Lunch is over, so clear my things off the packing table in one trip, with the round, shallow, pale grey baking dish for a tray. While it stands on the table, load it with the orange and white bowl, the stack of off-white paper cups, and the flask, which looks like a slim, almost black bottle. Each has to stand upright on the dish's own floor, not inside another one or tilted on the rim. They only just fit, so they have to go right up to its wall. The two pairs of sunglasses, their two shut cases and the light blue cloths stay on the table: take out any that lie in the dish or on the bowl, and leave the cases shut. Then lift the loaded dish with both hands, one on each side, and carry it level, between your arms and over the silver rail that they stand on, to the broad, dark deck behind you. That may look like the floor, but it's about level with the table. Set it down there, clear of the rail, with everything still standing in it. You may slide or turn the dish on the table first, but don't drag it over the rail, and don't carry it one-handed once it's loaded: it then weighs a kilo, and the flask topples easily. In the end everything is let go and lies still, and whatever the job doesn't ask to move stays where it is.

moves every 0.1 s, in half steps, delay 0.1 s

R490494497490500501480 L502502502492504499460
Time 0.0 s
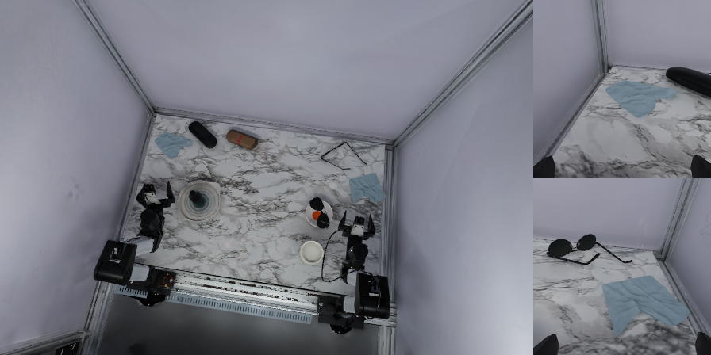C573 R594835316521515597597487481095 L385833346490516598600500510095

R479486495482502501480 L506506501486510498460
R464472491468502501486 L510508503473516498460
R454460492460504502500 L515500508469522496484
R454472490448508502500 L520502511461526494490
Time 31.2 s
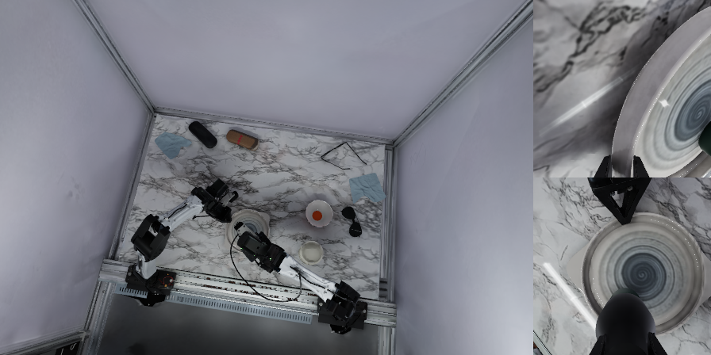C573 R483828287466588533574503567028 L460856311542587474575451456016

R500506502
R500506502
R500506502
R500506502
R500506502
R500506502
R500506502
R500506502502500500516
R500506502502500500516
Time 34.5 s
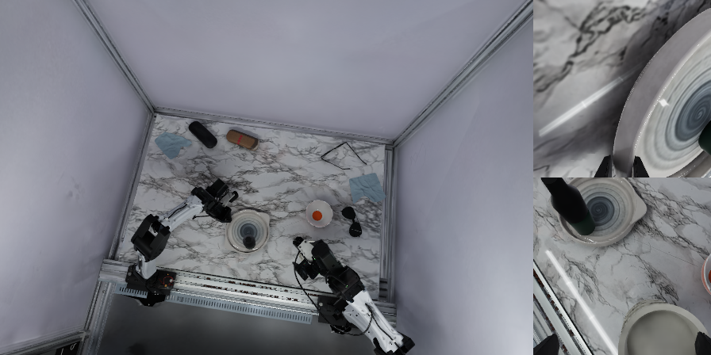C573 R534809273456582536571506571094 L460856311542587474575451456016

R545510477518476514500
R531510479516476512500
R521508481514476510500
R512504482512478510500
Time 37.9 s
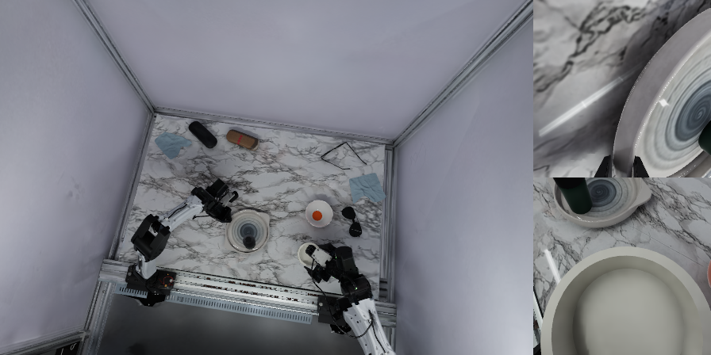C573 R543827272445574538559504580094 L460856311542587474575451456016

R496492529512510500500
R497492523510508499500
R501494520508508499500
R500494516506506499500
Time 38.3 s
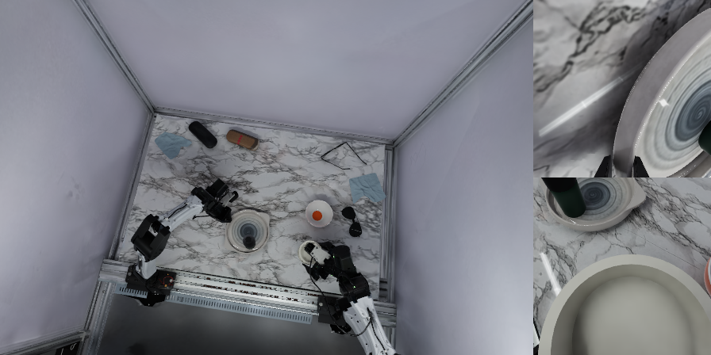C573 R542827274445573540561502579094 L460856311542587474575451456016

R500494516506506499500
R500496514506504499500
R499498510
R501500506502502500485
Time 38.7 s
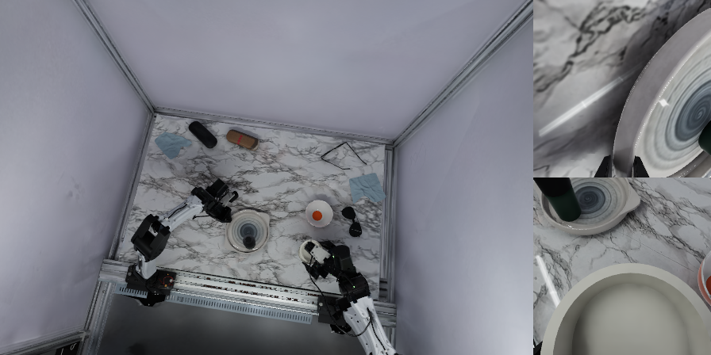C573 R542826276446572543562500578094 L460856311542587474575451456016

R500502502500502500485
R500502500498500500490
R500502498498500500493
R500502498498500500493
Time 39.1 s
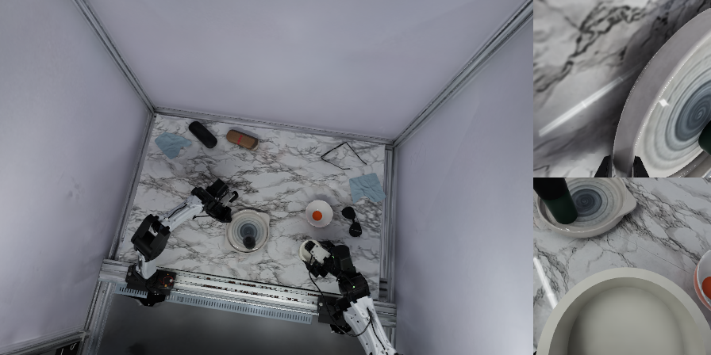C573 R542826276446572544563499578088 L460856311542587474575451456016

R500502498498500500493
R502474498
R502446498
R488414504
R475384512
R451400527
R438434535
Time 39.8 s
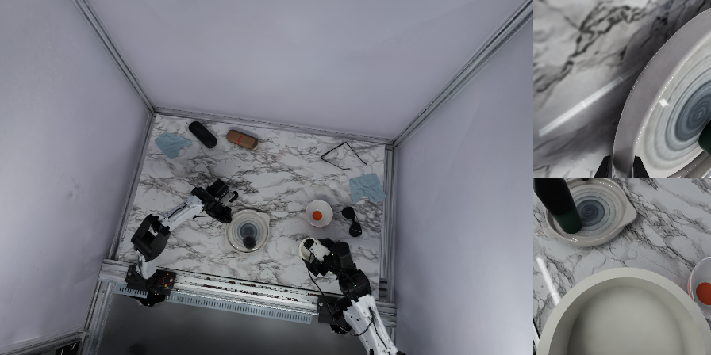C573 R540816278446573543562500578088 L460856311542587474575451456016

R431466542
R449474542502506502490
R448454556511506505490
R443440567515506508490
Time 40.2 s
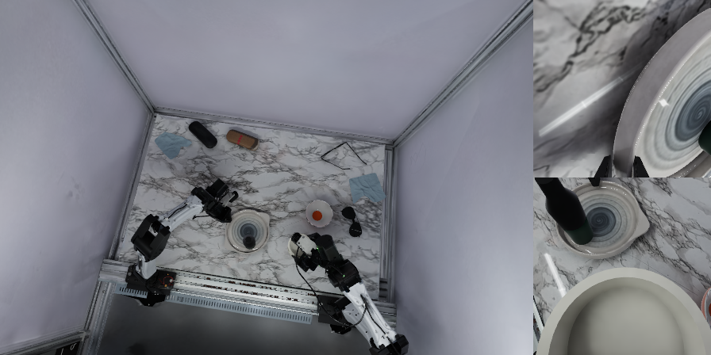C573 R530816281448577537561503579088 L460856311542587474575451456016

R428432575518504510490
R438440563516504510490
R440442563516504510490
R441438565514504510490
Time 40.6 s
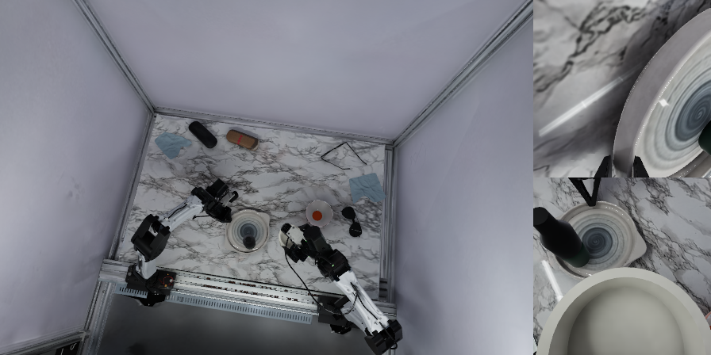C573 R521814289448577538561502579088 L460856311542587474575451456016

R428434573514502510490
R440440563514502510490
R440442559513502508490
R440440559513502508490
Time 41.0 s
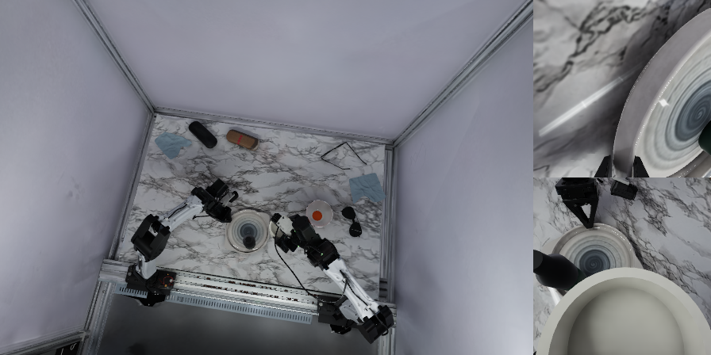C573 R513811297448576538562502579088 L460856311542587474575451456016

R429434569513502508490
R443446555511502508490
R445452550509502507490
R440454547507502505490
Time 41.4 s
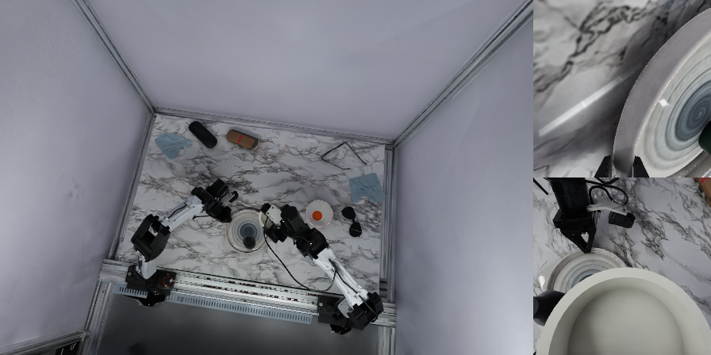C573 R503808306447575540562502579087 L460856311542587474575451456016

R423446558509502507490
R440452543509500505490
R439468527507502503490
R436474515
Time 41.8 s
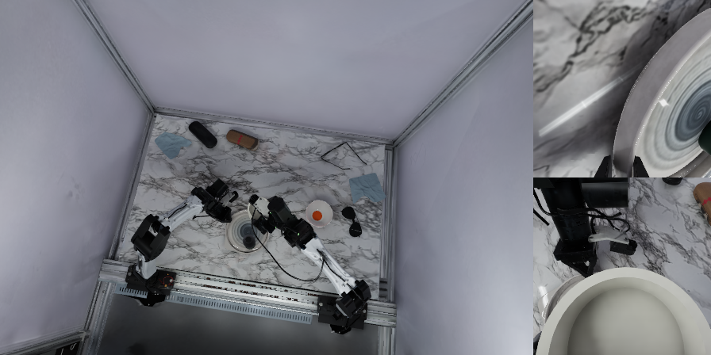C573 R492806313446574540561502579087 L460856311542587474575451456016

R417472516505502503490
R435472513505502505490
R445486494505504505490
R452494477505506503490
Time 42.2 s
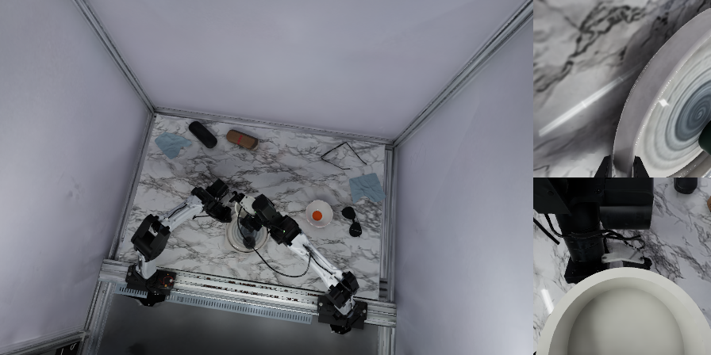C573 R481807314446574539560502580087 L460856311542587474575451456016

R441496466507506505490
R445496472507502505490
R451506471507504505490
R466512477507506505490
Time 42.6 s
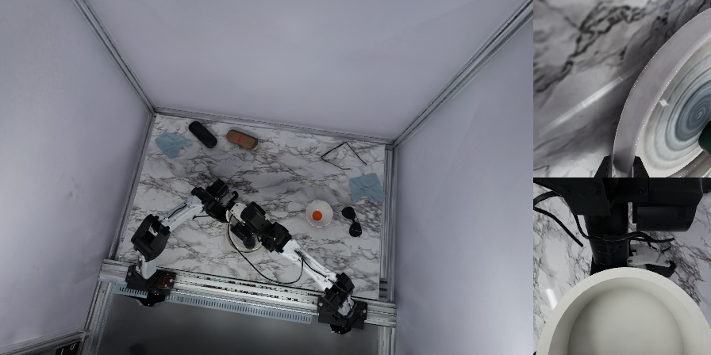C573 R472810307445574538559502581087 L460856311542587474575451456016

R470512476507508505490
R468502474509506507490
R469484482509506509490
R474478490512506510490
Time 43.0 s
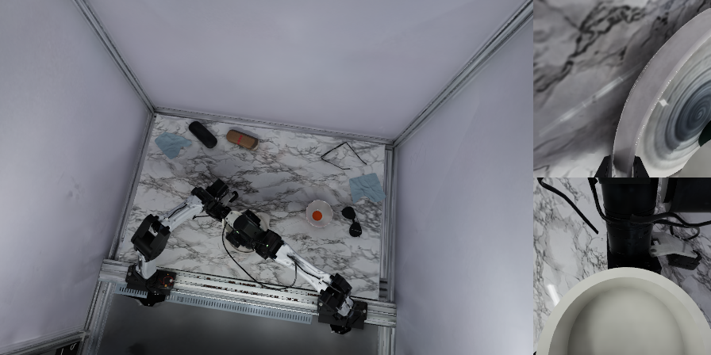C573 R468817301448576538560501580087 L460856311542587474575451456016

R483476496510506511490
R488480498509506509490
R490476497509504509490
R488470498509504509490
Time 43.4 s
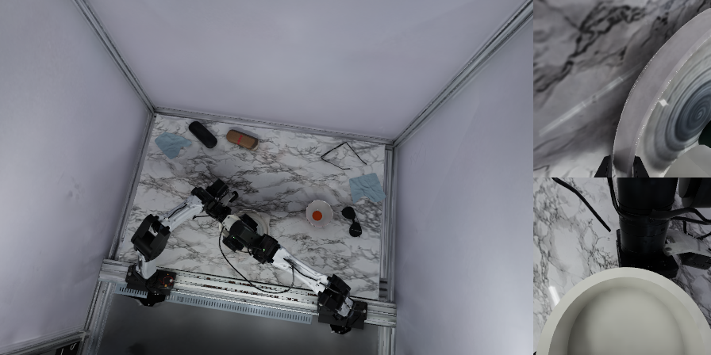C573 R466819298448576539561501579087 L460856311542587474575451456016

R485470496509504509490
R487470494509504509490
R490470497509504509490
R494472503507502509490
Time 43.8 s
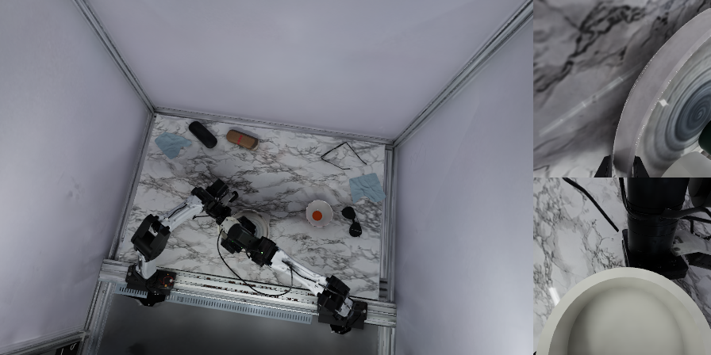C573 R464819297447575540561501579087 L460856311542587474575451456016

R497472505507502507490
R499472504507502507490
R498472502505502505490
R499472504505502505490
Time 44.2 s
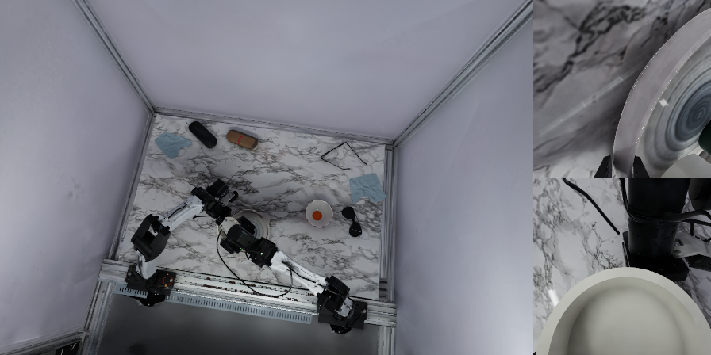C573 R464819297447574541561501579087 L460856311542587474575451456016

R500472502505502505490
R500472502505502505490
R500474502505500505490
R498474502505500505490
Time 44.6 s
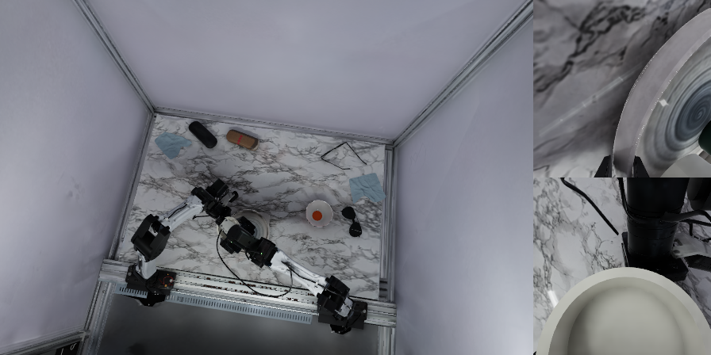C573 R464819297447574541562500579087 L460856311542587474575451456016

R498476502505500505490
R498480502505500505490
R498486502
R498494500
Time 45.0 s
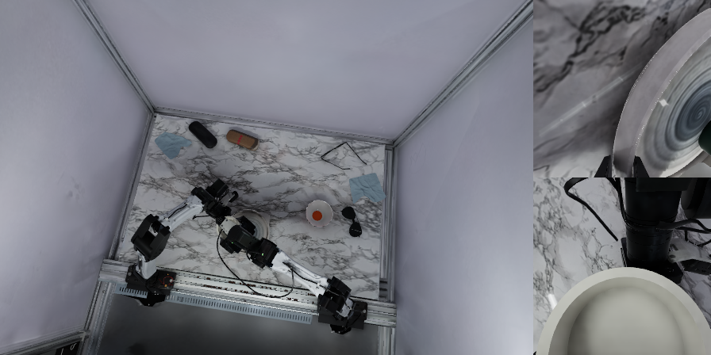C573 R464816297446572543562500578087 L460856311542587474575451456016

hold
R500508498
R502508500
R502508500
R502508500
R502508500
R500506500
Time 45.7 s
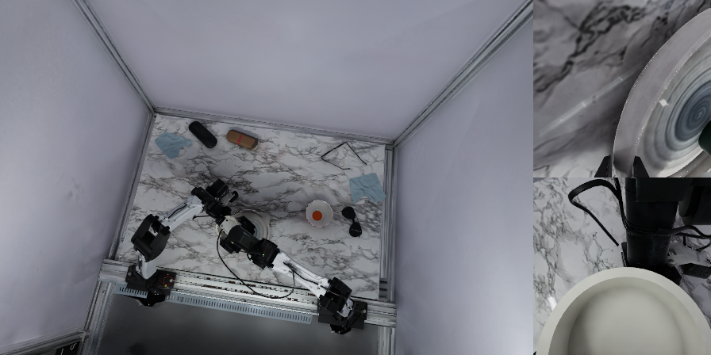C573 R464815297445571543562500578087 L460856311542587474575451456016

R500504500
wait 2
R510514499499500496490
R518524499
R520526499
R514518500
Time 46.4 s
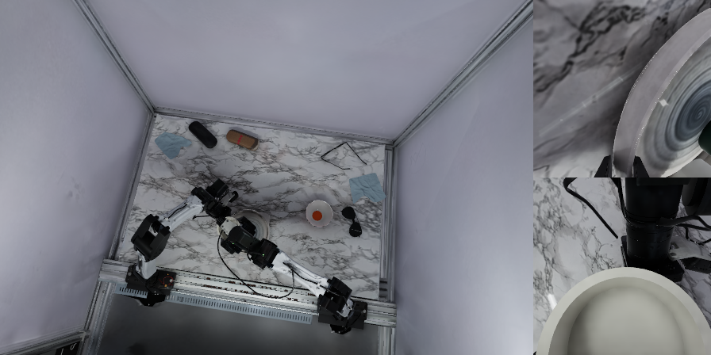C573 R465819296447573542562500578087 L460856311542587474575451456016

R505504505
R501494508505500503490
R499494508
R499498506
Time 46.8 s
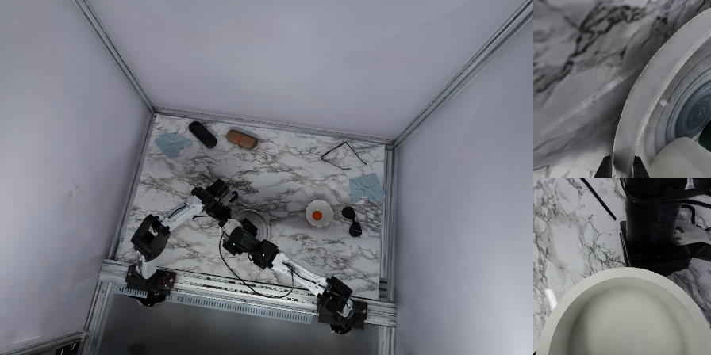C573 R466823296448574542562500578087 L460856311542587474575451456016

R499500506
R501506504
R501510504
R501510504
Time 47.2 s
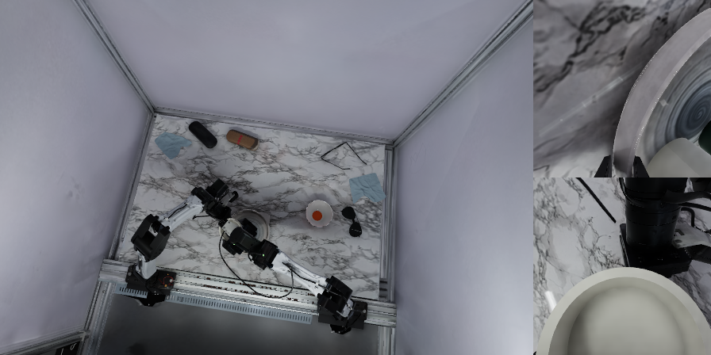C573 R465823296447573542562500578087 L460856311542587474575451456016

R502510502
R502510502
R502510502
R502510502
R502510502
R502510502
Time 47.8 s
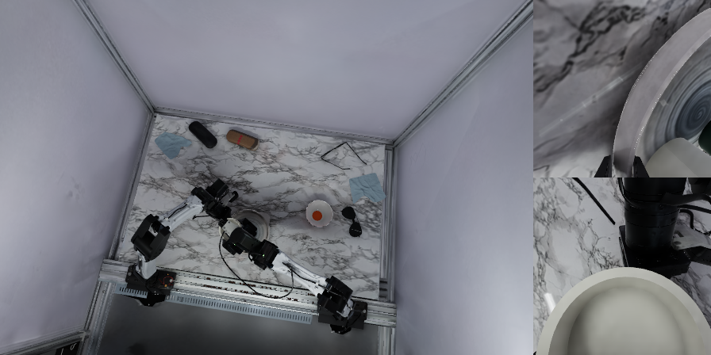C573 R465823296446573543562500578087 L460856311542587474575451456016

R502510500
R502508500
R502508500
R502508500
R502508500
R502508500
R502508500
R502508500498500498514
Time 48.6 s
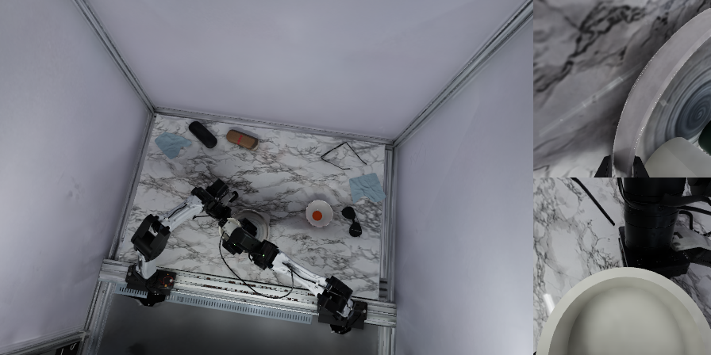C573 R465823297446572543562499578087 L460856311542587474575451456016

R502508500498500498508
R502508500498500498507
R502506498
R500504498
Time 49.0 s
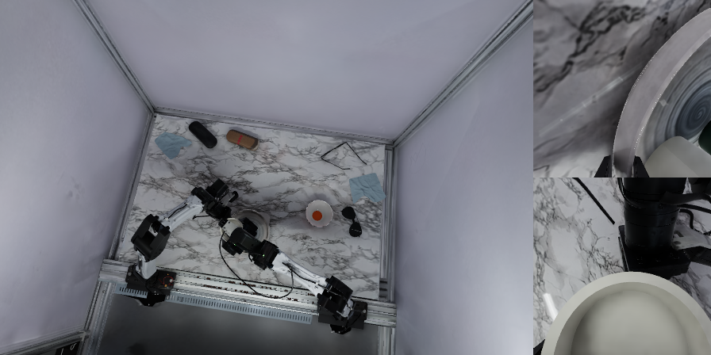C573 R465824296446572543562499578094 L460856311542587474575451456016

R500504498
R516486488
R531466475
R551440458
R567404446
R580390450499506508500
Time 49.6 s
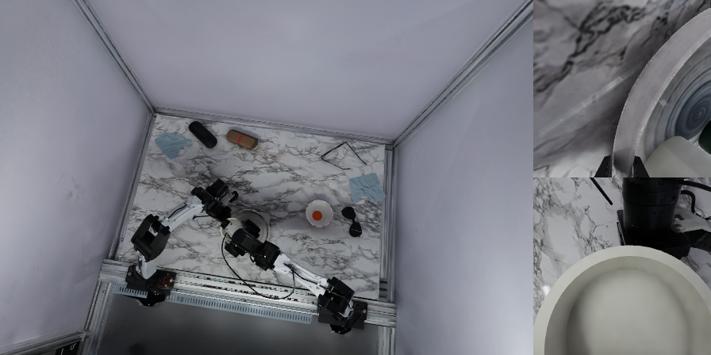C573 R469824294449575542562499578094 L460856311542587474575451456016

R586400455497514510500
R566442466495512505500
R571490486484526502500
R578518505478536503500
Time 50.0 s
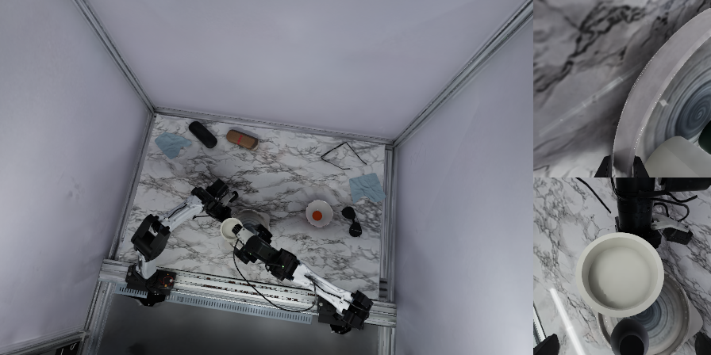C573 R479810288446572543564501577094 L460856311542587474575451456016

R595532513472546504500
R604518519473552510500
R600500522476554514500
R596498518478554515500
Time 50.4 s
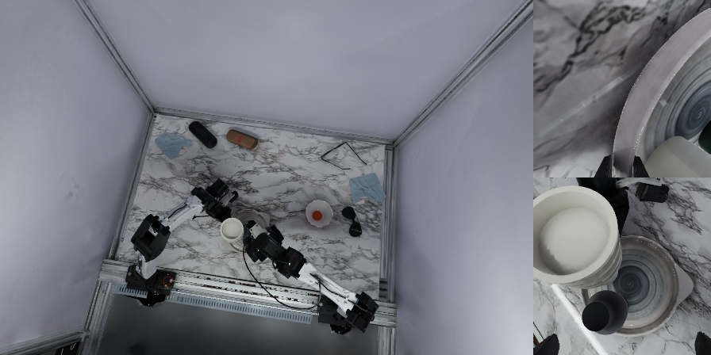C573 R492817290456579543577509563094 L460856311542587474575451456016

R593504517476554516460
R595512513474554514460
R595516513472554514460
R594516511472552514479
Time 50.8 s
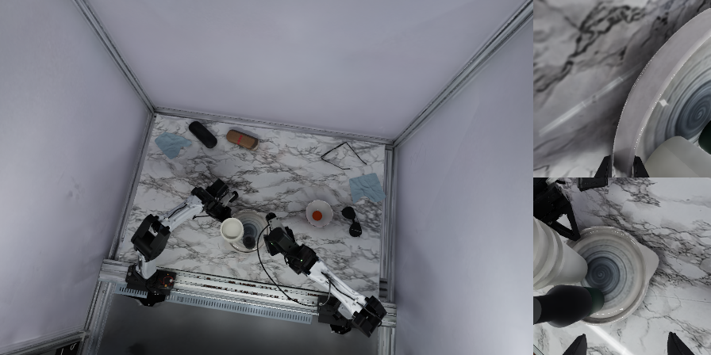C573 R506820294463582545590518540053 L460856311542587474575451456016

R592516509472552514484
R592518505472550514495
R589520503472550514500
R589522503472550514500
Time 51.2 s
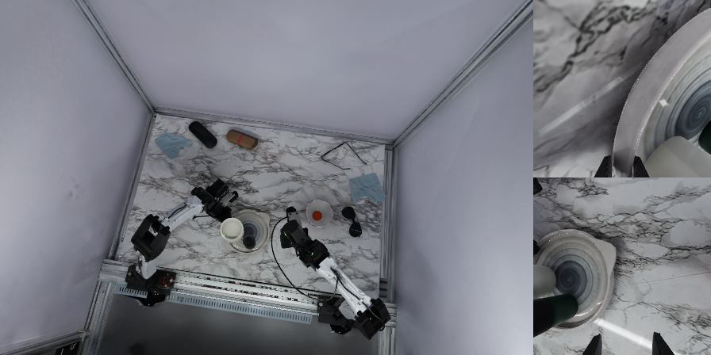C573 R520824298471586543596526514035 L460856311542587474575451456016

R589522503471550512500
R587522502471548512500
R587524502471548512500
R587528500469548513500
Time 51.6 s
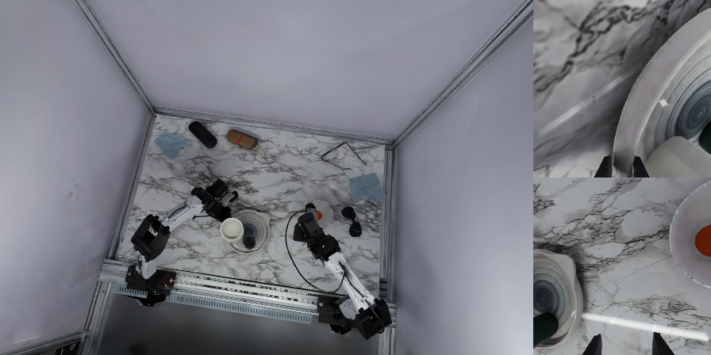C573 R534828301477590538595530487035 L460856311542587474575451456016

R587530500469548513500
R585534498467548513500
R583540498465548511500
R574540495467544511500
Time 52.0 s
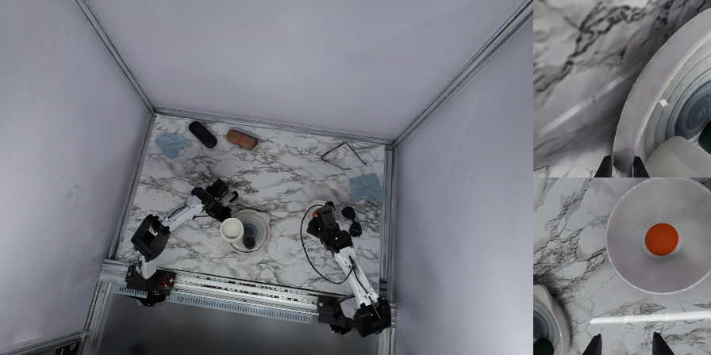C573 R549832304481592533586532461035 L460856311542587474575451456016

R553530492473534508500
R542518494479528509500
R534512495481524509500
R532508497483524509500
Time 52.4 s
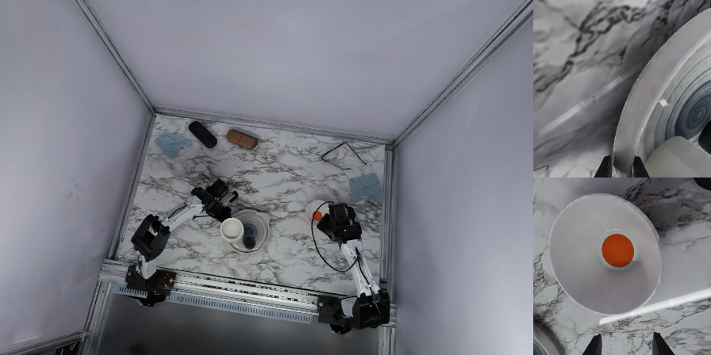C573 R559837304484595525577528443035 L460856311542587474575451456016

R528506500485522506500
R521496503489518506500
R515492504491514505500
R515490504493514505500
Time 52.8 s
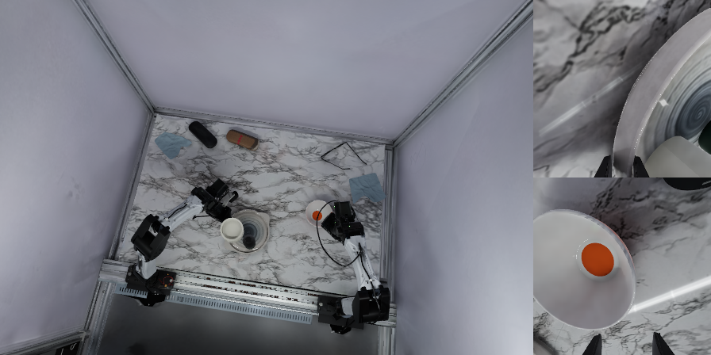C573 R563840304484597521572525435035 L460856311542587474575451456016

R515494504493514505500
R516494502493514505500
R515494504493514505500
R510490503493512505500
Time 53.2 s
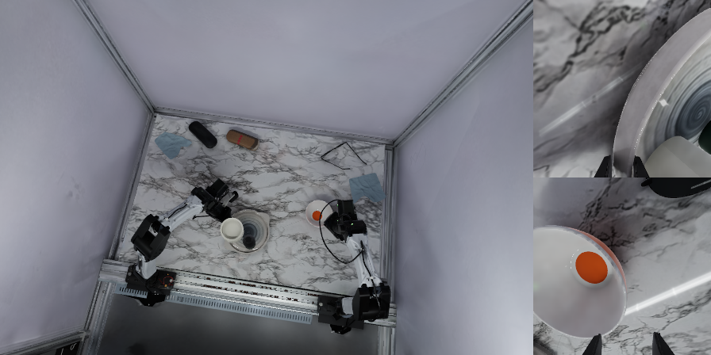C573 R566841305484597519568524431035 L460856311542587474575451456016

R502488502495508505500
R498488500497506505500
R498488498497506505500
R498488498497506505500
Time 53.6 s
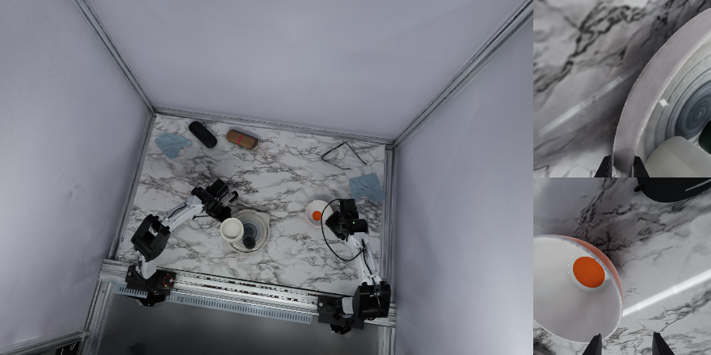C573 R567841305484597518567524429035 L460856311542587474575451456016

R498488500496506503500
R500490500
R500494500
hold
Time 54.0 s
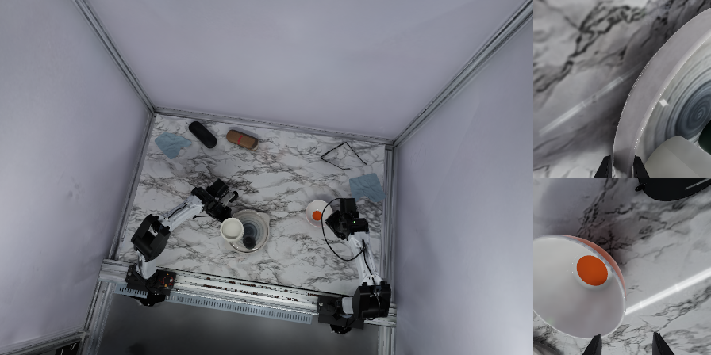C573 R567840305484597518565524428035 L460856311542587474575451456016

hold
hold
hold
hold
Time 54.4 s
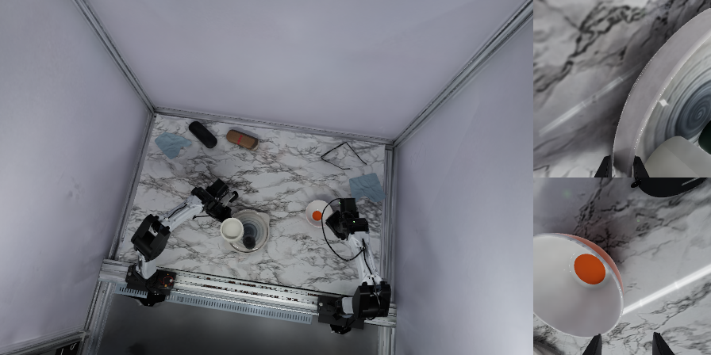C573 R567840305484597517564523427035 L460856311542587474575451456016

hold
R495520509502498502500
R490542514
R486560518
R484576514
R487568510
R485554510
